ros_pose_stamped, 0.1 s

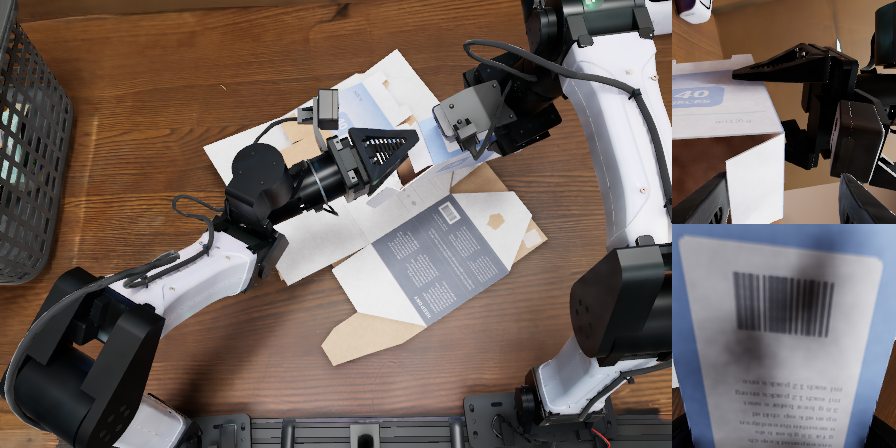R 363 -204 208, 16 25 -95, 91 33 24, 61. L 324 -93 243, 32 -95 2, -21 -5 98, 51. Camera 9 -30 870, 33 4 -94, -7 -99 -7
right_pose: {position: {x: 0.3625, y: -0.2039, z: 0.2084}, orientation: {x: -0.557, y: -0.817, z: -0.152, w: 0.003}}
right_gripper: {position: 0.0611}
left_pose: {position: {x: 0.3245, y: -0.0928, z: 0.2429}, orientation: {x: 0.698, y: 0.040, z: 0.193, w: 0.689}}
left_gripper: {position: 0.0507}

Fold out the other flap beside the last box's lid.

right_pose: {position: {x: 0.3623, y: -0.2038, z: 0.2084}, orientation: {x: -0.556, y: -0.817, z: -0.152, w: 0.003}}
right_gripper: {position: 0.0198}
left_pose: {position: {x: 0.3205, y: -0.0904, z: 0.2622}, orientation: {x: 0.742, y: 0.045, z: 0.207, w: 0.636}}
left_gripper: {position: 0.0502}
